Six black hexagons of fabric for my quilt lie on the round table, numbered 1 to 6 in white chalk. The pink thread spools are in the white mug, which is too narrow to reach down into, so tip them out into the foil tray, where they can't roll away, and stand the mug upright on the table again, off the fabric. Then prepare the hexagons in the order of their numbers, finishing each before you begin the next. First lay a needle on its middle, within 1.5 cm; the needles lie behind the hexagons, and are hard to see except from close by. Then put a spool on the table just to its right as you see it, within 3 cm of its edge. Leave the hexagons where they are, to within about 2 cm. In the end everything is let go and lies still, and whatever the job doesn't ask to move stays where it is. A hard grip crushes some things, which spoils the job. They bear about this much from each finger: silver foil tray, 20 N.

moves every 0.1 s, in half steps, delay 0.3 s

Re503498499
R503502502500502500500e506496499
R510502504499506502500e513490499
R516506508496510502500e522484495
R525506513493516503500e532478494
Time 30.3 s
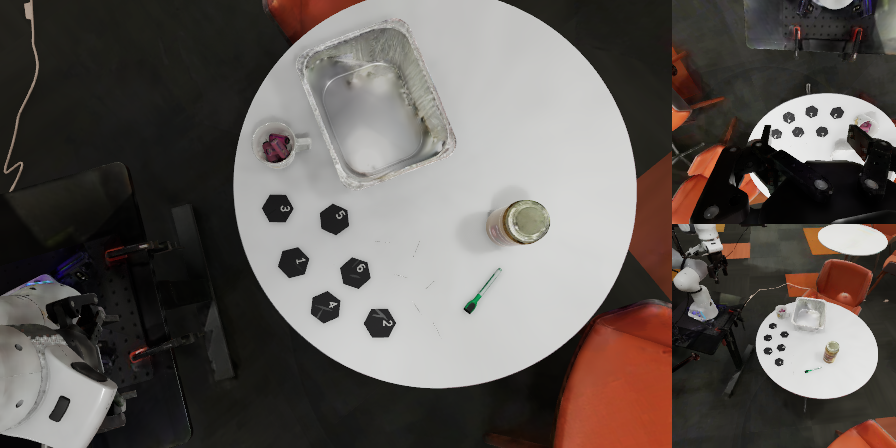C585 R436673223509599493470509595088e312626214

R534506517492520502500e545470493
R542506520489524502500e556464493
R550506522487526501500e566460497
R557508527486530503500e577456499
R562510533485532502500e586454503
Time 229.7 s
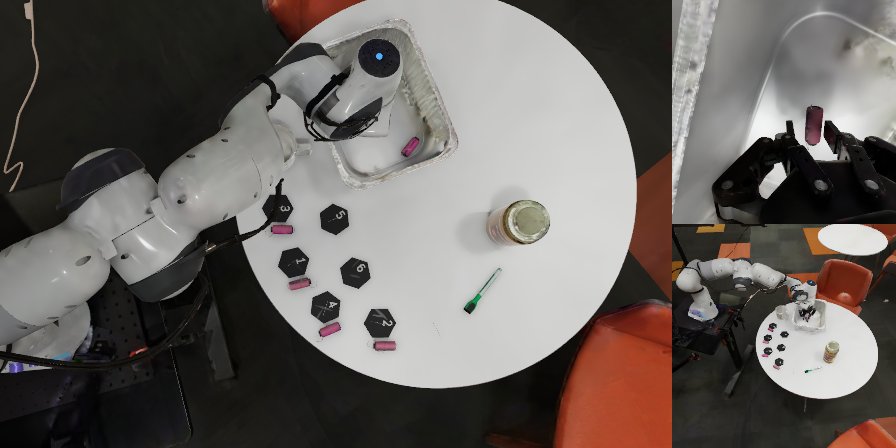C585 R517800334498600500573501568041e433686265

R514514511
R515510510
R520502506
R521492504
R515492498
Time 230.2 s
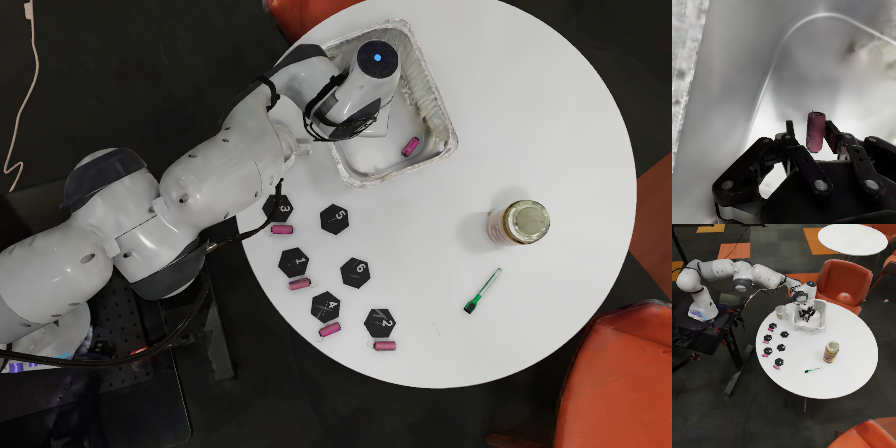C585 R517802335498600500573501568041e433688266

R511492498
R508492495
R505492496
R502492497
R499492497
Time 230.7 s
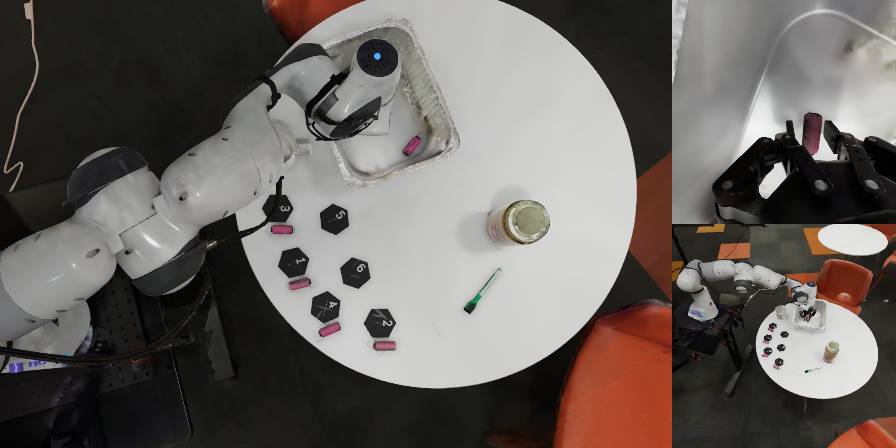C585 R519803336500600501572499569041e432691267

R497492501
R497494501
R497494501
R497496501
R497496501
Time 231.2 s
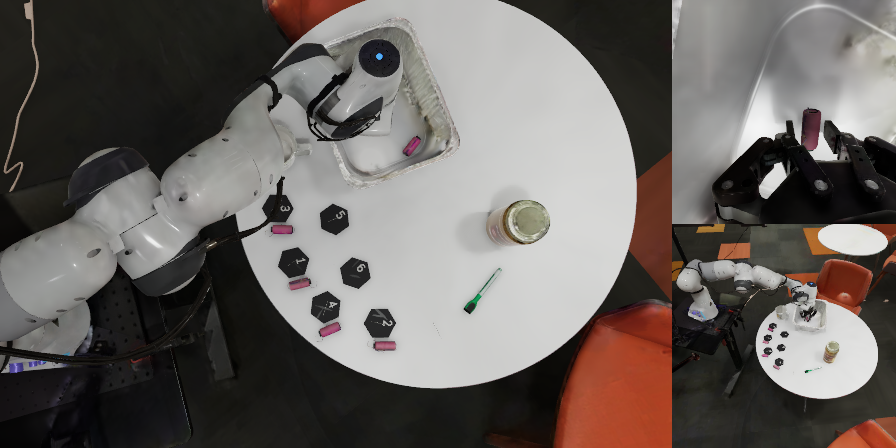C585 R520802336500600500573500569041e432691267

R497496501
R497496501
R497496501
R497496501
R498496499
R498496499
hold
R498498499499500502460
R497500498499500502460
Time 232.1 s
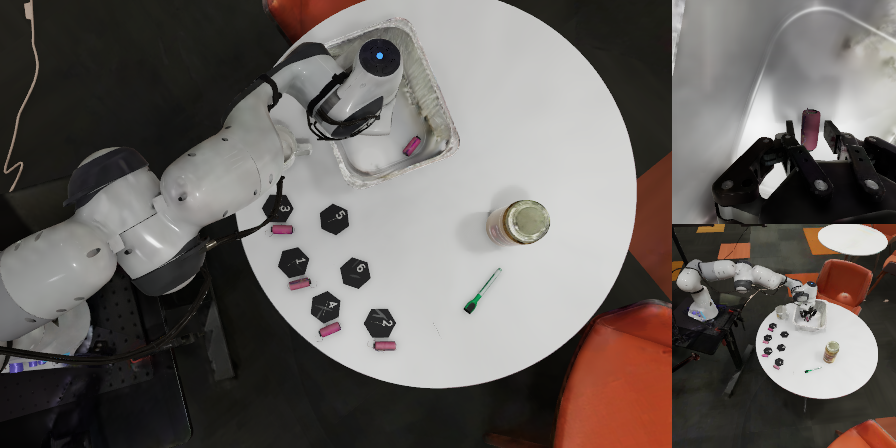C585 R519802336500600501573500569041e432691267

R498502499500500500462
R500502500500500500472
R500502500500500500481
R500502500500500500482
R500502500500500500482
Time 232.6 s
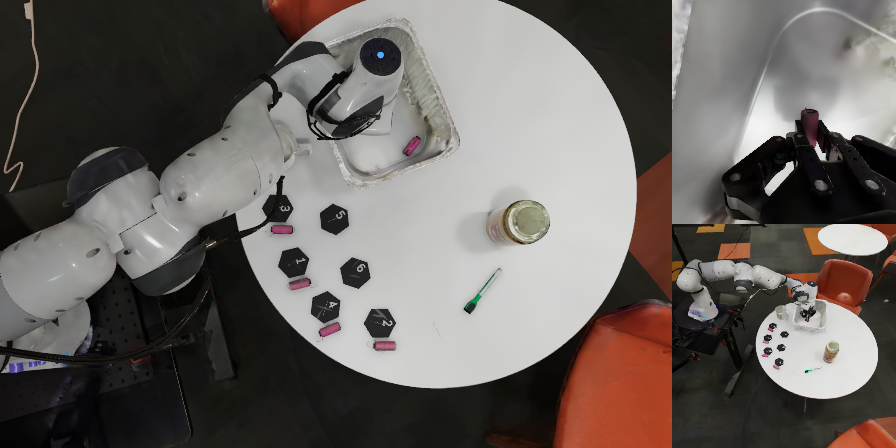C585 R519802336499600500573500569019e432691267

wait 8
R500482500
R500462500
R498420492500496500490
R493384481500490500490
R483362452499474502490
R471356422498462503490
R461364401498452503490
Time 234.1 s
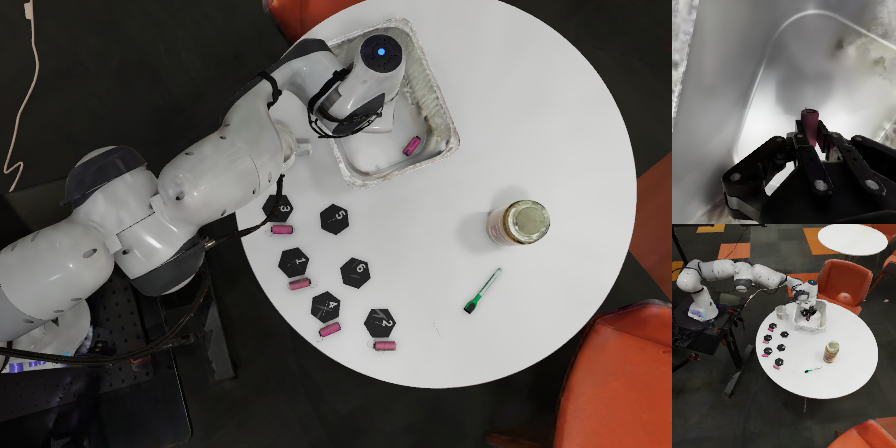C585 R521795336501600501572499570019e432685265

R452376389498448503490
R449396387497444501490
R448412388498442499490
R451436395499440497490
R455452400500440496490
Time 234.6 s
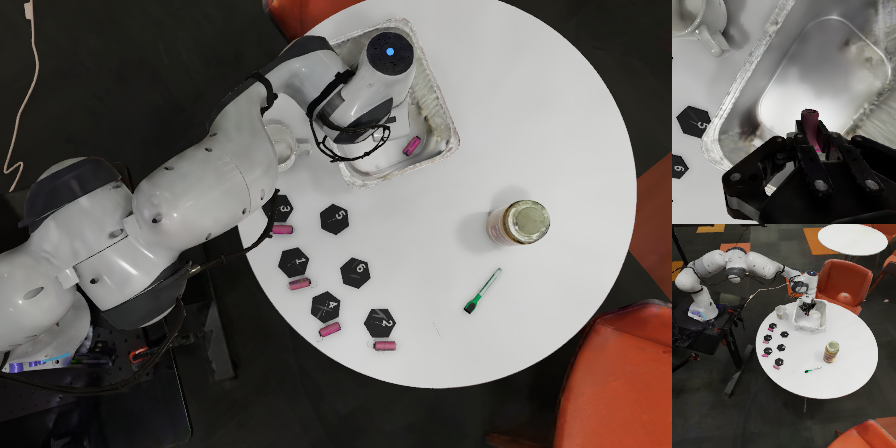C585 R520774325499600501553500585019e432664256

R460470403500440496490
R462482407502442494490
R465490409502442494490
R467496410504442493490
R470506412504442493490
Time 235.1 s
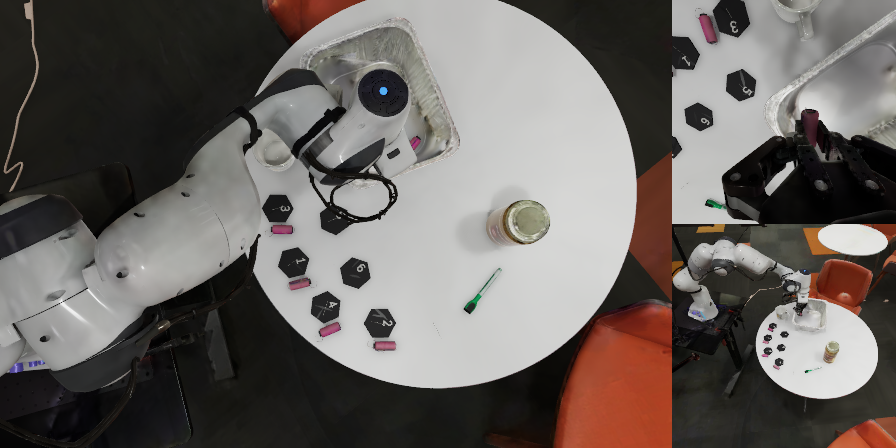C585 R514764304496600499517501599019e428647241

R472516413504442493490
R479512439503456492490
R483522449503460492490
R485530453504458490490
R486530458504462490490
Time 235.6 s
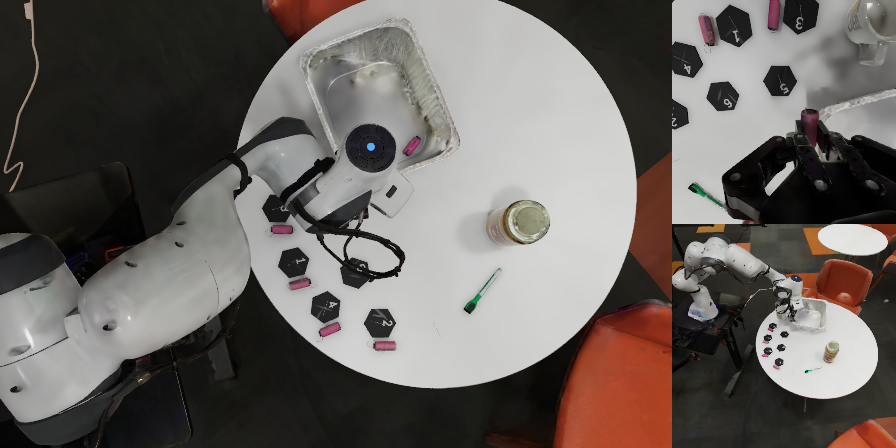C585 R509767288495600499486500599019e426641232

R487540454505462492490
R491548451505460492490
R494554454505460492490
R497568460505464492490
R500576469507468493490
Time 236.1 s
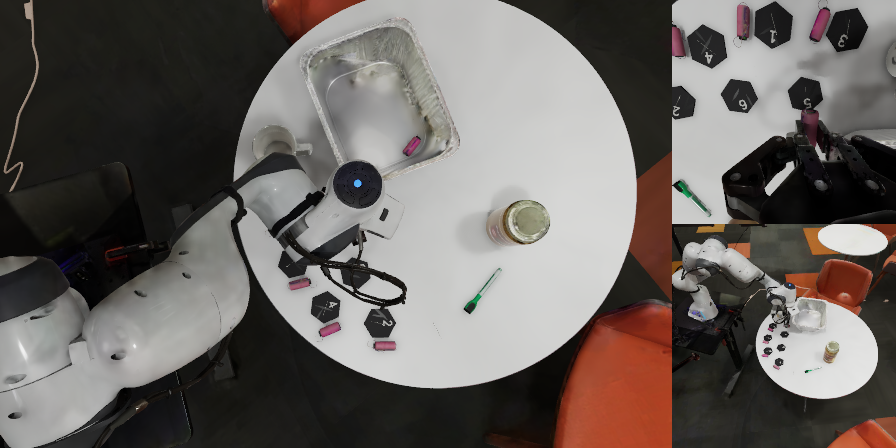C585 R506775276496600498463500593019e426641226

R502578478507472493490
R506562490507478493490
R511554502507486493490
R515544510505492492490
R519538515505494492490
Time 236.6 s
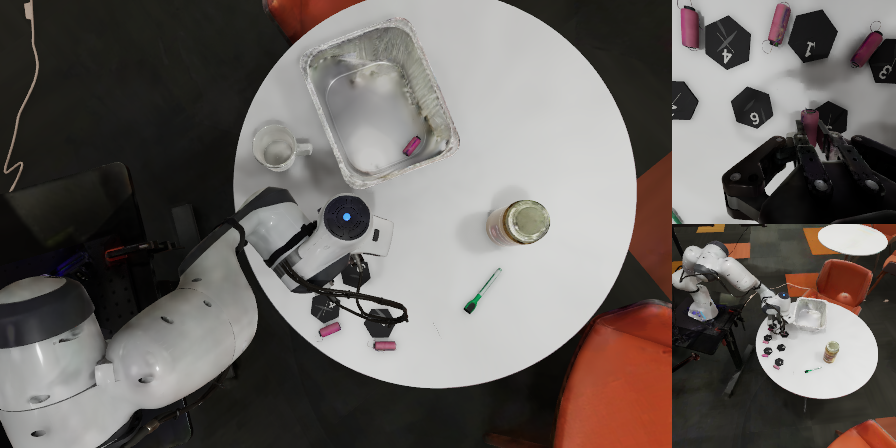C585 R502790266496600498445500584019e430646221

R523532517504496490490
R524528518504496490490
R526524519504496490490
R526522519504498490490
R526522519504498490490
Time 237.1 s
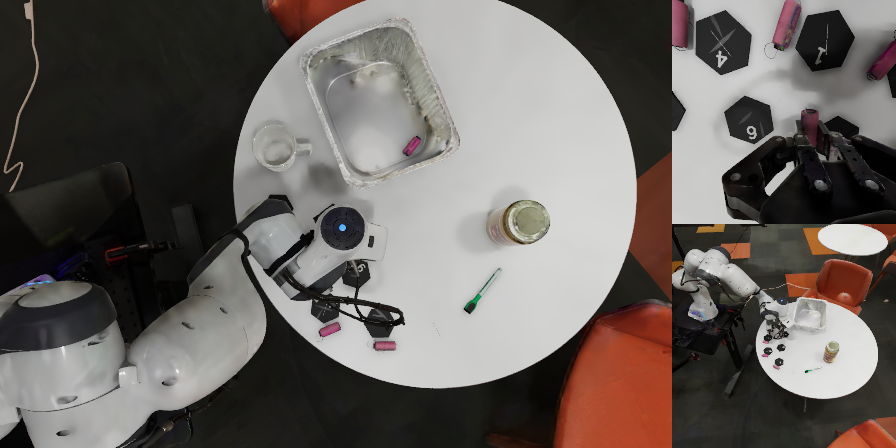C585 R501797265495600498443499582019e432650220

R526522519504498490490
R526518519504498490490
R526514519504500490490
R526508519504500490490
R526504519503500492490
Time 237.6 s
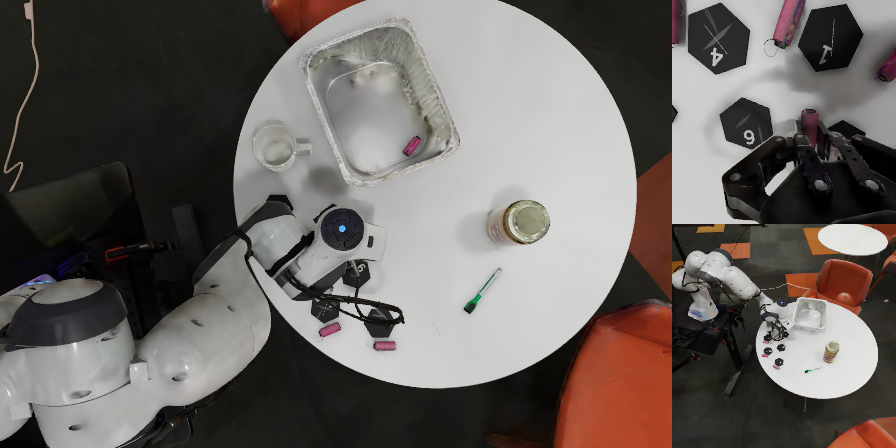C585 R501800265496600498442499582019e434653220

R524502518503500492490
R524502518503500492490
R518502516503500492490
R511502512
R506502506
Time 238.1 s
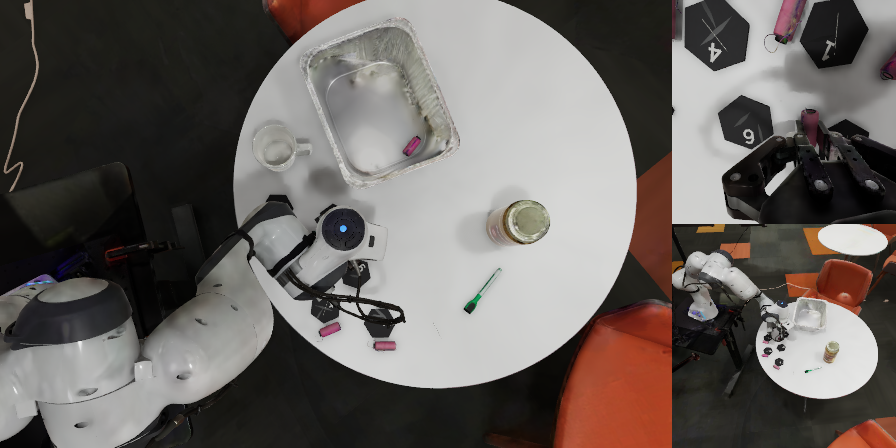C585 R502801265497600499442499581019e434654220

hold
hold
hold
hold
hold
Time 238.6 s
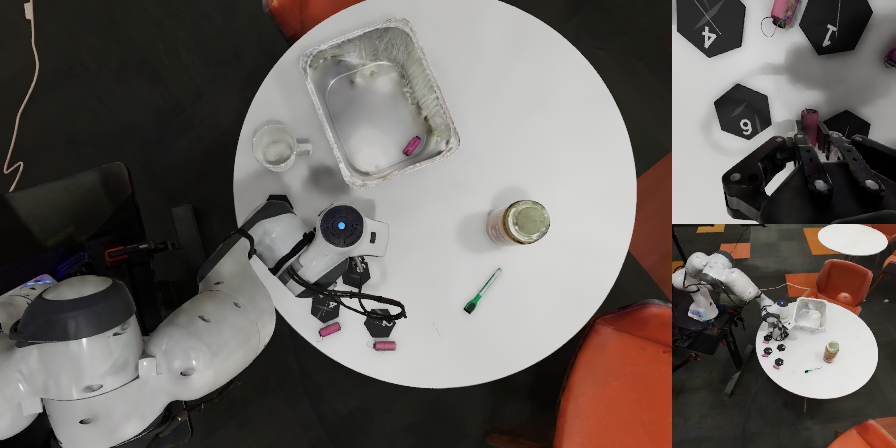C585 R504802267499600500442500581019e435655221

hold
R498498499500500500514
R498498499500500500513
R498498499500500500513
R498498499500500500512
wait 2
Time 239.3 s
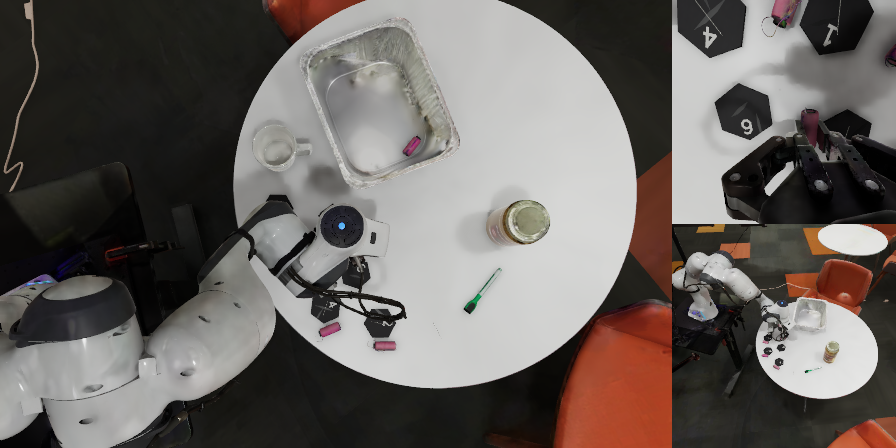C585 R504802267500600500442500581028e435655221

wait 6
R498480499
R498462499
R506428490500492500505
R512400481499484502505
R523412460500468504500
R532436442497456508500
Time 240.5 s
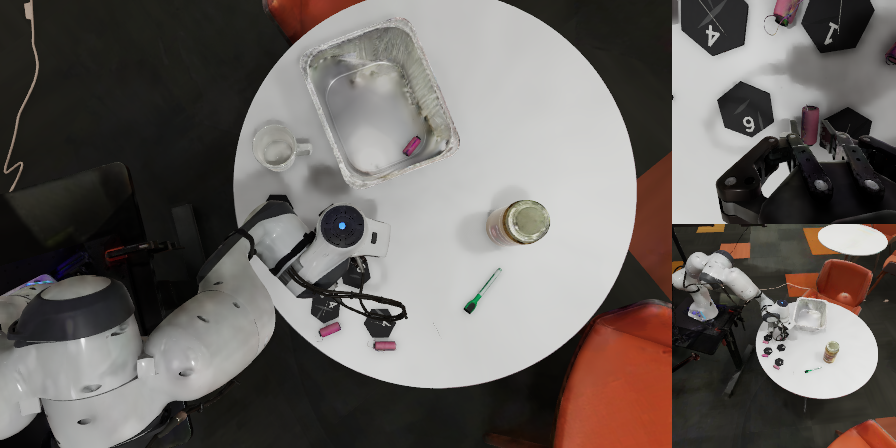C585 R505800267501600500442500581033e434654221

R539468435497448508500
R548490436499444509500
R557502441499444509500
R562508447501442510500
R567512450502442508500
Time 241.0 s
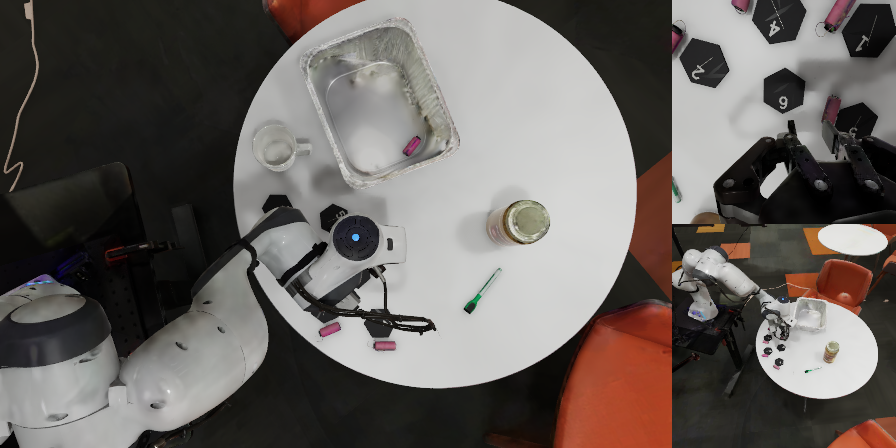C585 R514787257503600497425504566037e431649215

R570514450502442508500
R572514446502442508500
R574514447502442508500
R574514447503442507500
R574514447503442507500
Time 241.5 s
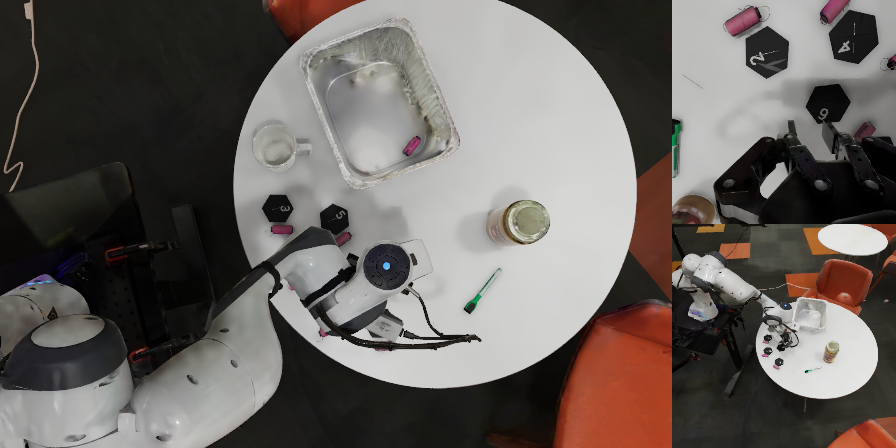C585 R523787247502600495408504540037e433654210

R573516445503442507500
R573516445503442507500
R574516443505442508500
R574516443505442508500
R572516444505444508500
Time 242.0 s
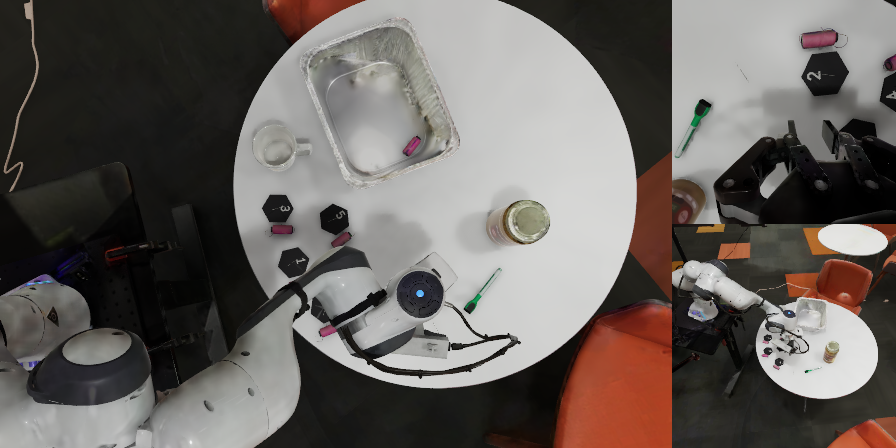C585 R537787234503600493400503502037e436664206

R567518448505448508500
R552520460505460508500
R544526469505466508500
R537532476503470507500
R532532480503474507500
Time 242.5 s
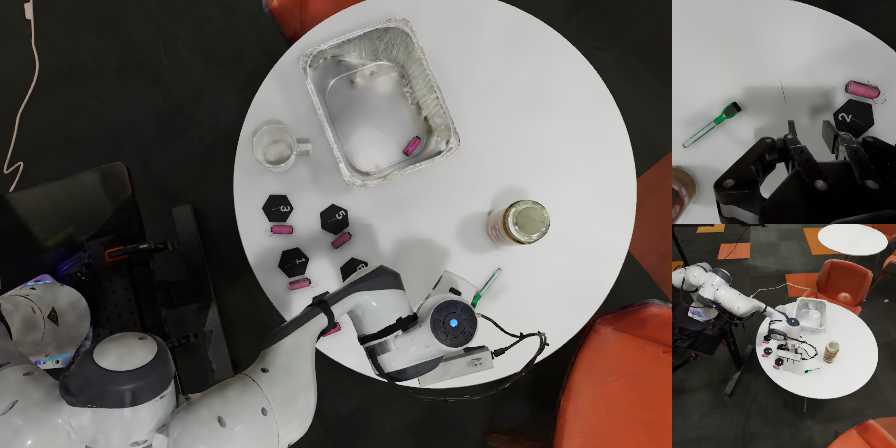C585 R548787224504600493404502472037e439673205

R527532484504478505500
R516526489506484506500
R510528492506490506500
R503528495506494506500
R501530498506494506500
